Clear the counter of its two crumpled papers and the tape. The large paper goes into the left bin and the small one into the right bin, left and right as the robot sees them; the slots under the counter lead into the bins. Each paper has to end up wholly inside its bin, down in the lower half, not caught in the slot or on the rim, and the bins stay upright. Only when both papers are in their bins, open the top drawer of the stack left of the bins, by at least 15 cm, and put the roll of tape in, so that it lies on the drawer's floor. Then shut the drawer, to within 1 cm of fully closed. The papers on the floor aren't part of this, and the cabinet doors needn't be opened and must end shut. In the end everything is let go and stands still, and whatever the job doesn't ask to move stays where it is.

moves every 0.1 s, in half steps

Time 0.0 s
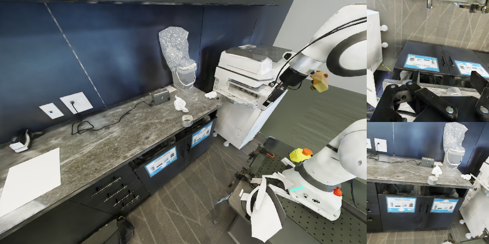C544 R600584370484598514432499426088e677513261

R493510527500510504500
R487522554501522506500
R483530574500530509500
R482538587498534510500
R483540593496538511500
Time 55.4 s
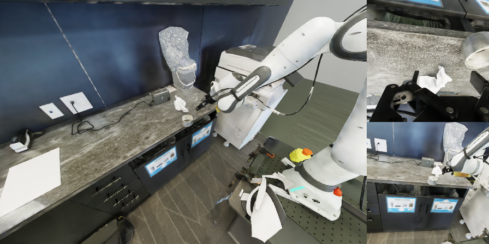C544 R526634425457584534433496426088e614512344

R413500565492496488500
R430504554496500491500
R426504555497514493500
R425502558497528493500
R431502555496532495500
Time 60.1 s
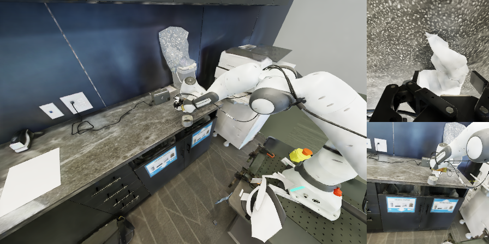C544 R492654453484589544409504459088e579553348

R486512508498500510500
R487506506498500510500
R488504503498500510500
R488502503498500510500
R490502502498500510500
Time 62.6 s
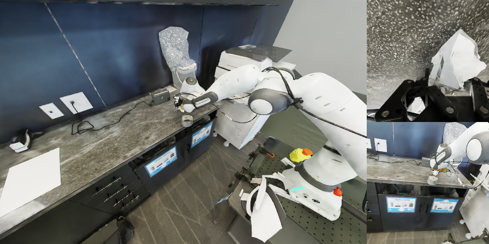C544 R490654454480588543409499459055e580555349

R506508495
R506508495
R506508495
R505508496
R505508496
R505508496
R505508496
R504508494
R508482490
R510458484
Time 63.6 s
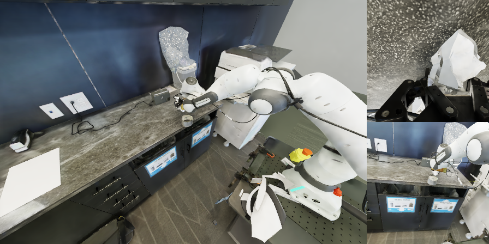C544 R490654454480588543409499460054e580554349

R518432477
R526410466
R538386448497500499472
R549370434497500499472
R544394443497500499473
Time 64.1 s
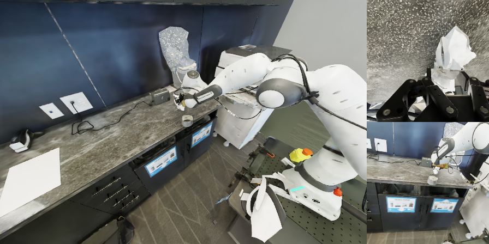C544 R493641451480588543408499460046e581544345

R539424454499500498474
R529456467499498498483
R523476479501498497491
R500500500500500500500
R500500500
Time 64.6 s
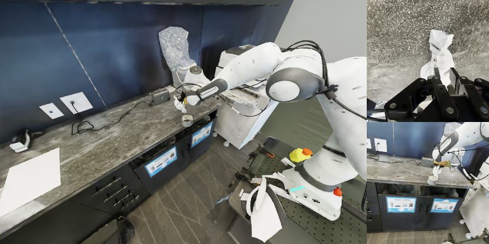C544 R496637447481589542408499461024e584536342

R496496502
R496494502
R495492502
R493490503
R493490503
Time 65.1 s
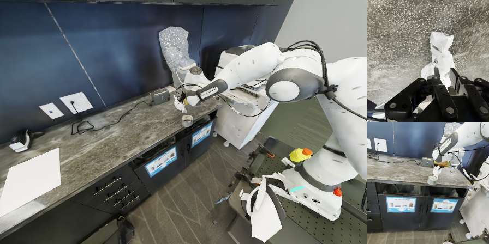C544 R497638447482589541408499461024e584536342

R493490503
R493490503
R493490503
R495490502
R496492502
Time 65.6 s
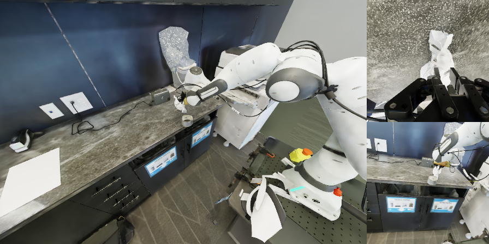C544 R496637447481589542408499461024e584536342

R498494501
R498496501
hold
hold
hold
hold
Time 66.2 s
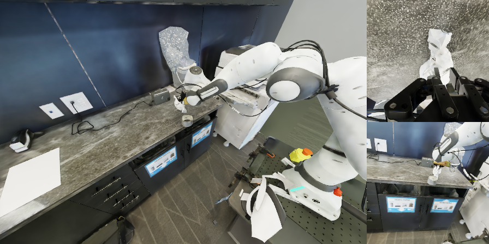C544 R496636447481588542408499461024e584536342

R503500501497500499540
R503500501497500499540
R503500501499500498540
R502500499499500498540
R501502497499500498538
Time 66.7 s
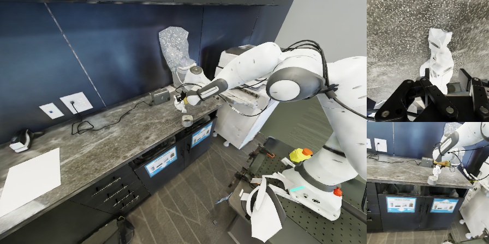C544 R496636447480588542408498461060e584536342

R501502497499500498529
R501502497499500498520
R500500500499500498511
hold
hold
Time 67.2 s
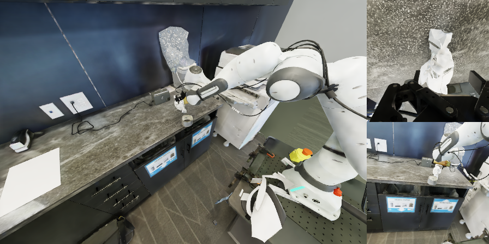C544 R496636447481589542408499461084e584536342

hold
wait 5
R500514496508486503500
R501526493513474505500
R500540491517464508500
R507550490519460509500
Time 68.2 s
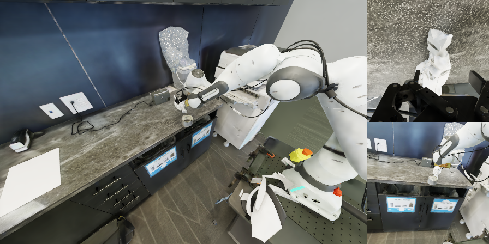C544 R495639446475586544413500451084e584537343

R504552500515470509500
R501550508511480506500
R494546516507488506500
R485542520504492505500
R485528520504494505500
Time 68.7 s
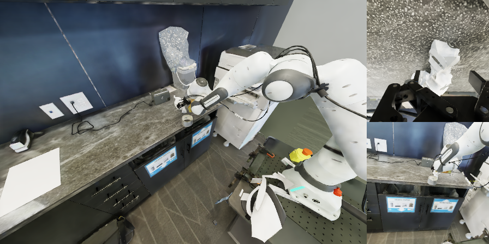C544 R495649446469584545418501442084e585541347

R481524526504496505500
R482524528504496505500
R484526527504498505500
R487522524
R488520521
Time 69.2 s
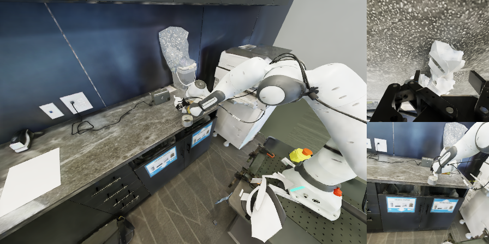C544 R493653449469584545419501441084e583546349

R488516521
R489516520
R489518520
R491520519
R492518517
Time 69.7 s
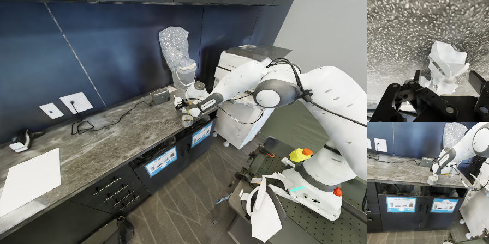C544 R492655450468583545419501441084e583549350

R494512516
R495508513
R496504511
R498504510
R497504508
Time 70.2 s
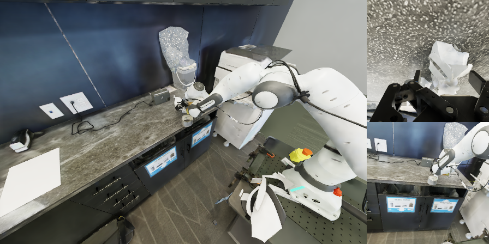C544 R491656451468583546419501441084e583551351

R499504507
R498502505
hold
hold
hold
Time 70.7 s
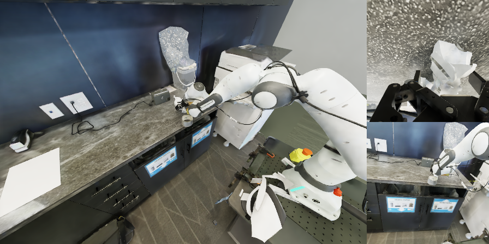C544 R491657452467583546419501441084e583552352

hold
hold
hold
hold
hold
R505506496500500500460
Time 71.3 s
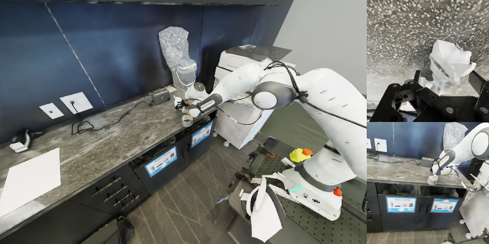C544 R491656452467582546419500441083e583552352

R506510495500500500460
R508510494500500500460
R508508494500500500460
R506504495499500498460
R506500495499500498460
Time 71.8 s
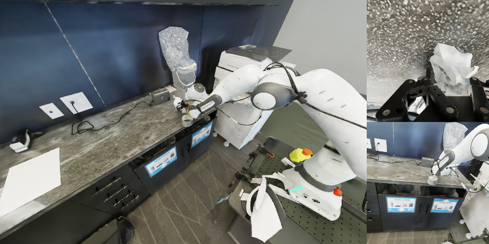C544 R491658452466582546420500441051e583553352

R506500495499500498460
R506500495497500499460
R506500495
R506500495
R506498495
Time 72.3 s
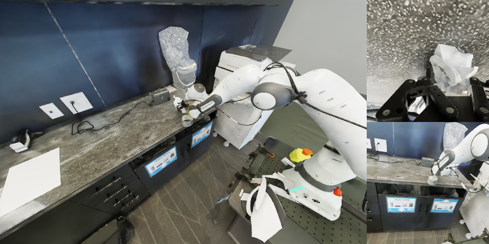C544 R491658452466582546420500441051e583553352

R505498496
R505498496
R505498496
R505498496
R503498497
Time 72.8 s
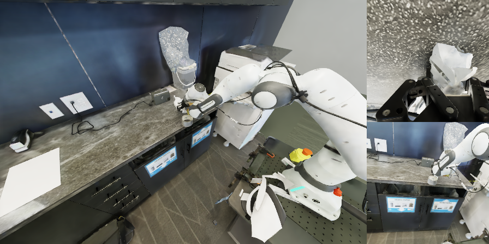C544 R492658452466583545420500441051e583552352

hold
hold
hold
hold
hold
